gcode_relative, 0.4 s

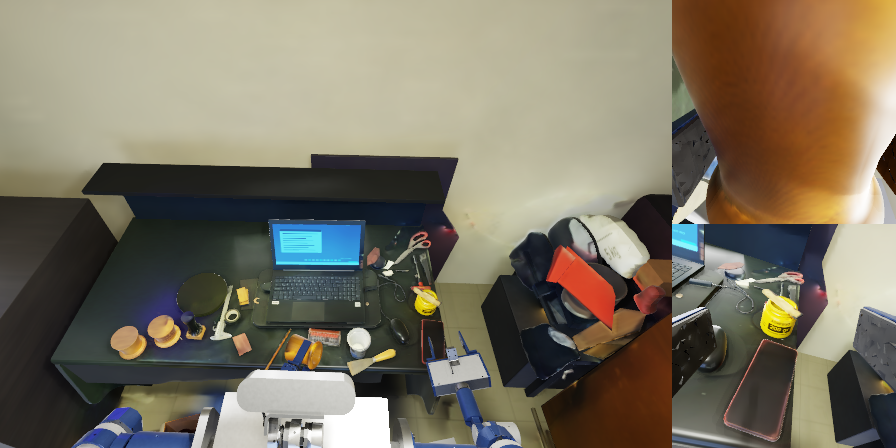R 393 -387 188, 94 2 -34, 11 -96 26, 86. L 381 41 97, 93 -36 0, 8 19 98, 77. Camera -116 -52 1245, 68 2 -73, 3 -100 1

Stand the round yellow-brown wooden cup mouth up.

T2 G91 G1 X8.0 Y0.1 Z-3.1 A-44.0 B14.7 C-6.0 S54.8
